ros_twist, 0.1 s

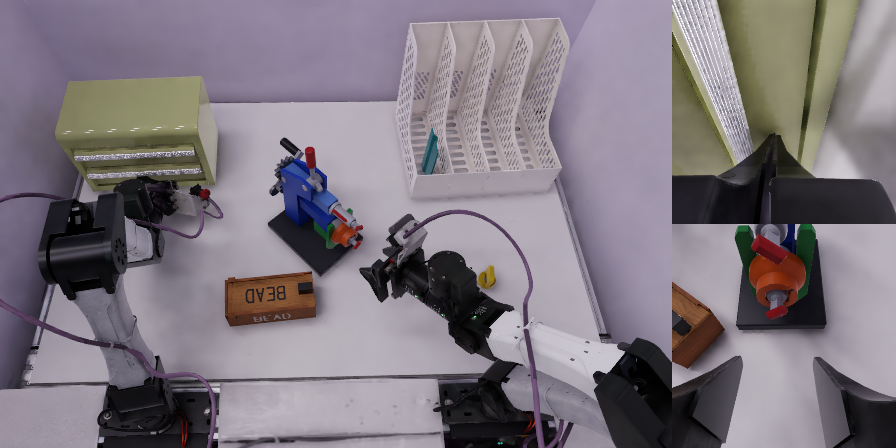R 244 -94 115, 72 64 -29, 66 -75 -1, 60. L 493 398 49, 94 4 -35, -35 -2 -94, 0. Camera -165 16 952, 51 -4 -86, -4 -100 2

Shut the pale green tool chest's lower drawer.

right_twist: {linear: {x: 0.000, y: 0.000, z: 0.000}, angular: {x: 0.00, y: 0.00, z: 0.00}}
right_gripper: {position: 0.061}
left_twist: {linear: {x: 0.002, y: -0.004, z: -0.001}, angular: {x: 0.00, y: 0.00, z: 0.00}}
left_gripper: {position: 0.000}
